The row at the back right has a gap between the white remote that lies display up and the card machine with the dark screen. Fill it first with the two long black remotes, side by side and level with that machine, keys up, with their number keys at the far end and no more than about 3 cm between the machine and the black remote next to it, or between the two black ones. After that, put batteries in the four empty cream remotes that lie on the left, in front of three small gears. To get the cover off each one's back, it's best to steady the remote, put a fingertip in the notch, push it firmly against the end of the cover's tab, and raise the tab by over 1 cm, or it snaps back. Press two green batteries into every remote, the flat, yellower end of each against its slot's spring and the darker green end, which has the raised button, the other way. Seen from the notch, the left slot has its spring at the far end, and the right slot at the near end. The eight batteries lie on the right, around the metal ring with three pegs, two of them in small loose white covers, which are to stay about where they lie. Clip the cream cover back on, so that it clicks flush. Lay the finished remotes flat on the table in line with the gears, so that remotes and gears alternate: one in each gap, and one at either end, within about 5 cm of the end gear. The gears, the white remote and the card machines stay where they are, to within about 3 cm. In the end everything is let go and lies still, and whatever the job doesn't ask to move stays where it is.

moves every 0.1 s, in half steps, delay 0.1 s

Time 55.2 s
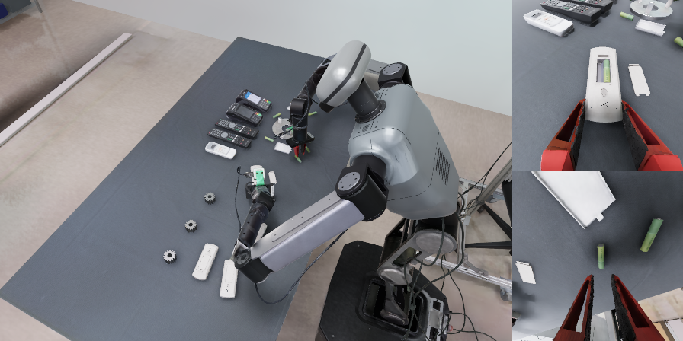C550 R549784507508599485590500545021 L505791472494564577600500508048

R486520533498496499500
R484524541500494500500
R490528528
R496528511
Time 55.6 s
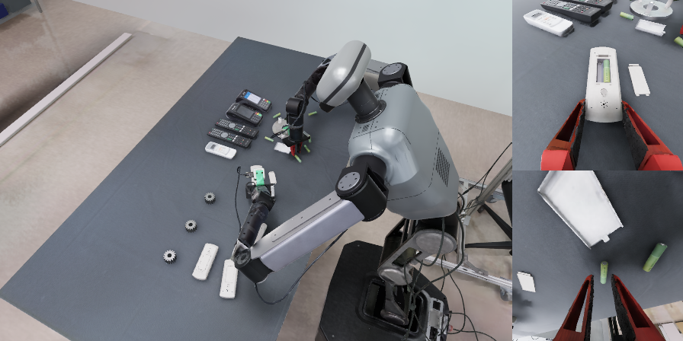C550 R545788513508599485587501549021 L505791472494564577600500508048

R500524500
R503520499
R501510496
R501504498
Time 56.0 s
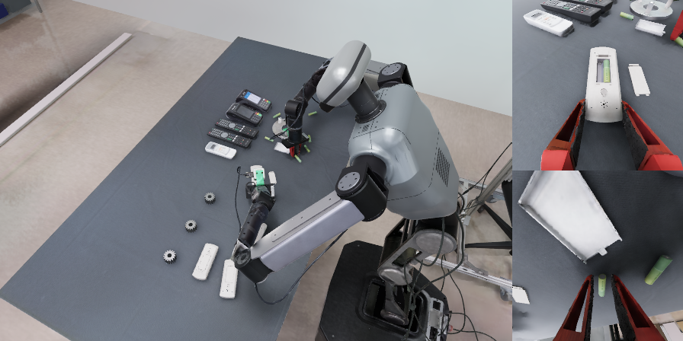C550 R545792513508598485588500548021 L505791472494564577600500508048

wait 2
R501502498
R501506498
R500508500
R500508500
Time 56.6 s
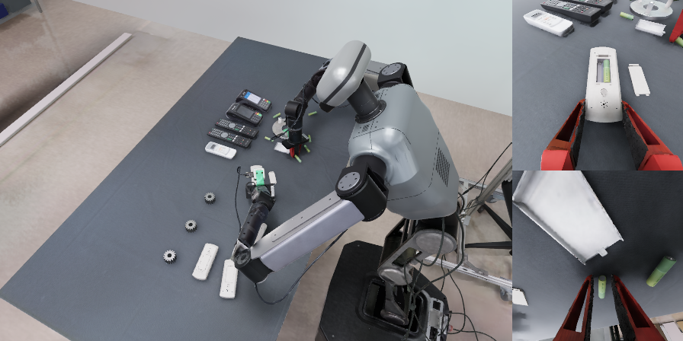C550 R545792513508598485588500548021 L505791472494564577600500508048

R500500500
hold
R500498500
hold
R500498500500500500484
R500498500500500500484
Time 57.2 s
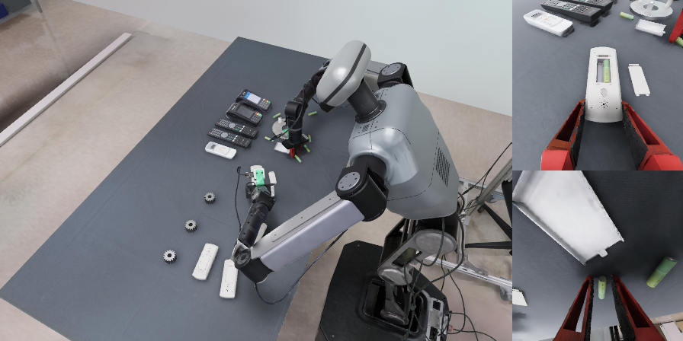C550 R545792513508598485588500548013 L505791472494564577600500508048

R500498500500500500492
hold
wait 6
R502488501
R503474503
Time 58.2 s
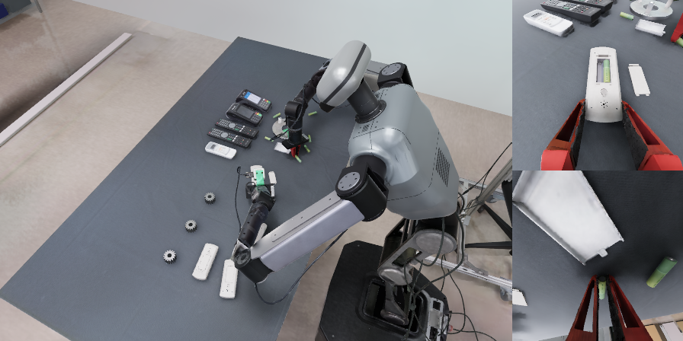C550 R545792513508598485588500548009 L505791472494564577600500508048

R497444501500502500491
R490422503
R445430481509512505491
R406448461516522510491
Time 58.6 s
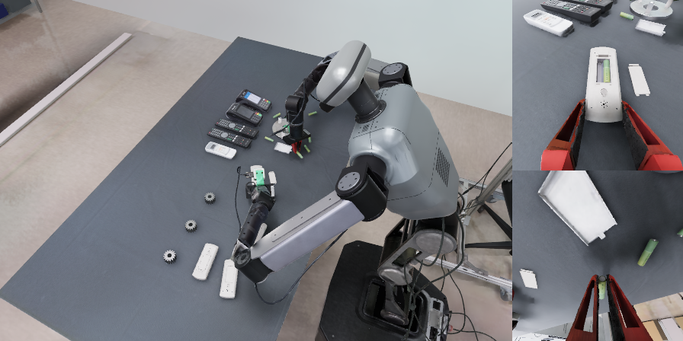C550 R544781513509599486591498542009 L505791472494564577600500508048

R379472428517522512491
R370484412517520512491
R373492407516520510491
R378492407516520508491
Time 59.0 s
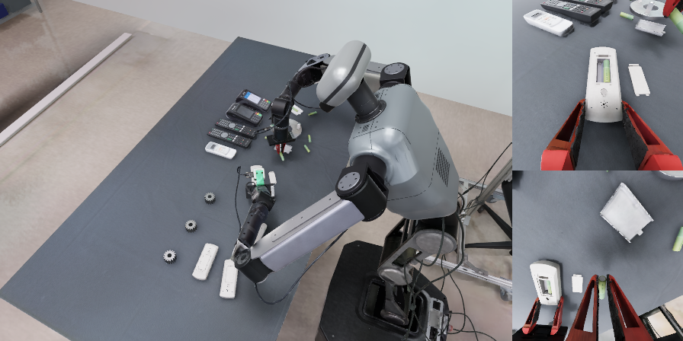C550 R522778502502600498597499522009 L505791472494564577600500508048

R394492416515518505491
R407492421513514505491
R432506438509510503491
R453520452508506503491
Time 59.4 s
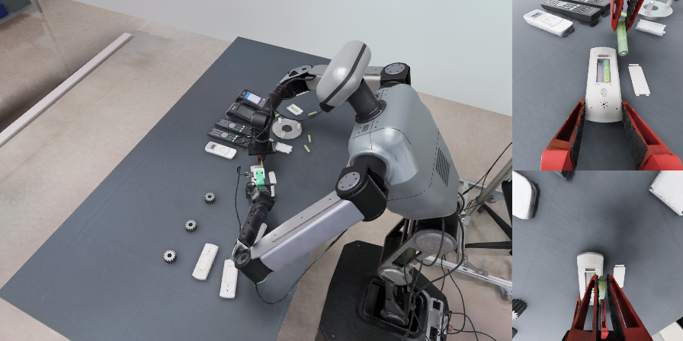C550 R504779490500600507600500510009 L505791472494564577600500508048

R479524469
R497526484500498500491
R502516494
R503508499
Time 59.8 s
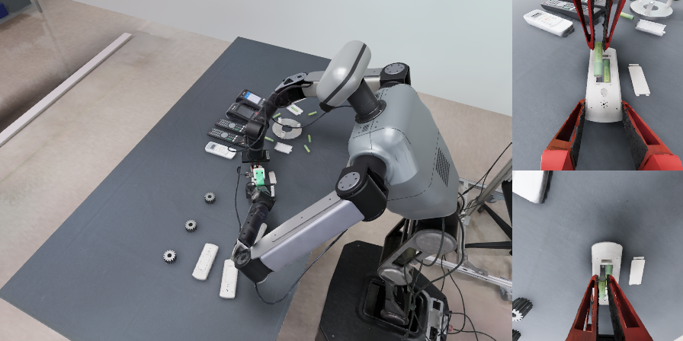C550 R501782487499600509600500510009 L505791472494564577600500508048

hold
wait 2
R500510506498502499491
R502516513498504499491
R504522512
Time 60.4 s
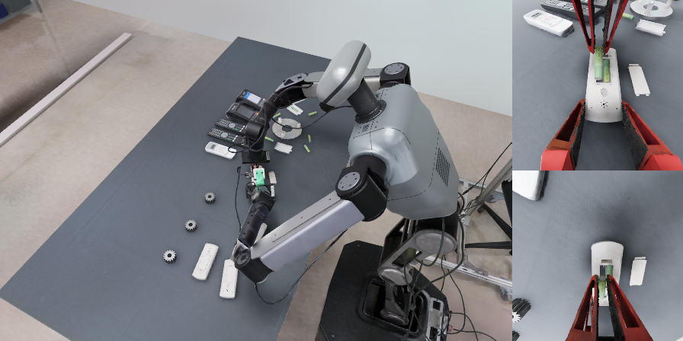C550 R501783487499600508600500509009 L505791472494564577600500508048

R503524503
R503518492
R504510489
R501502492
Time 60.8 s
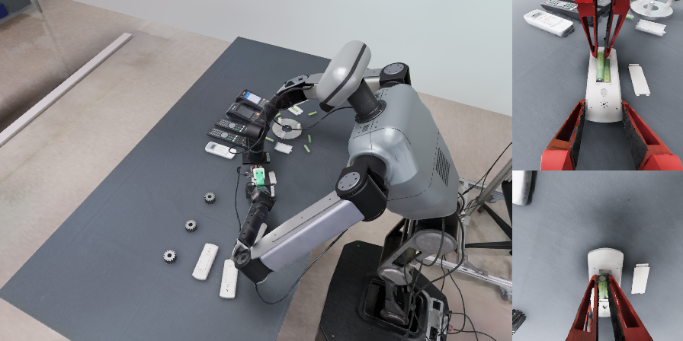C550 R502786488499600508600500507009 L505791472494564577600500508048

R500500494
R499500496
hold
R499500497501502498514
R501500498501502498513
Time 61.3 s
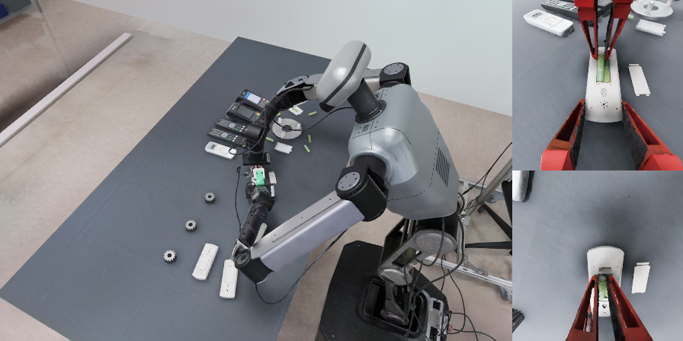C550 R501787488499600508600500507011 L505791472494564577600500508048

R501500498500500500510
hold
hold
hold
